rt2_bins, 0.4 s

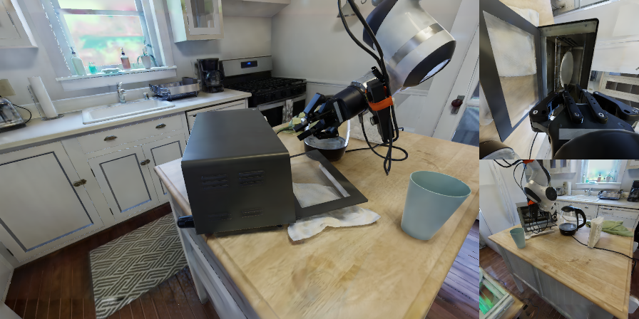R 615 24 176, 47 75 -47, 23 41 88, 25. Camera 306 465 380, 71 -53 -47, -63 -78 -6

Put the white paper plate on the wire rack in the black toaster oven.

0 128 127 132 128 128 128 186
